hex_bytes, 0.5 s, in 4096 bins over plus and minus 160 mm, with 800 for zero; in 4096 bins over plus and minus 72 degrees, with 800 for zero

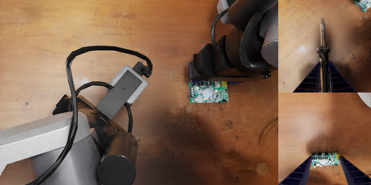R 300 690 166, 0 100 1, 100 0 5, 67. L 98 687 89, 27 90 35, 79 0 -61, 21. Camera 709, 23 95 19, 97 -23 0

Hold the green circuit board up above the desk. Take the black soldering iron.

8017F87FA8008008002227FC8057FD7F87FC7FE887
